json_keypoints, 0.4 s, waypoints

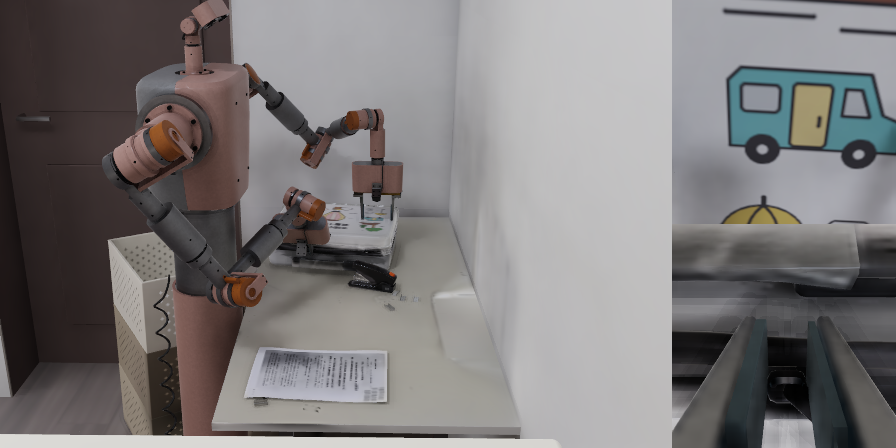R 230 221 69, 4 67 -74, -100 6 -1, 12. L 416 370 125, 1 0 -100, -100 1 -1, 78. Camera 518 -1776 879, -10 93 -34, 99 10 0
{"right": {"points": [225.0, 141.4, 158.3, 245.9, 220.5, 69.1, 214.0, 222.3, 68.9]}, "left": {"points": [414.3, 369.7, 244.7, 366.9, 370.0, 124.0, 464.9, 369.4, 125.3]}}

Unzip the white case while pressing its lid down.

{"right": {"points": [213.2, 142.2, 158.2, 228.0, 221.7, 68.9, 208.1, 222.8, 68.9]}, "left": {"points": [415.2, 368.9, 242.7, 366.9, 368.8, 122.5, 464.8, 368.7, 123.0]}}
